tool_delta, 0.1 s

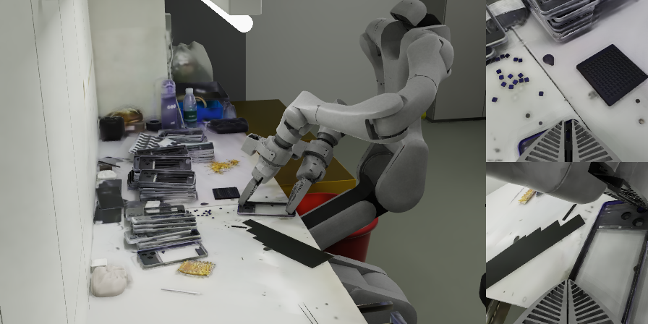R 141 789 1717, -46 61 -64, -39 51 77, 0. L 0 786 1772, -47 86 21, 42 0 91, 6. Camera 809, 0 35 94, 100 0 0

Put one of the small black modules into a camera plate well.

R500500500500500500500 L502499496500500500502
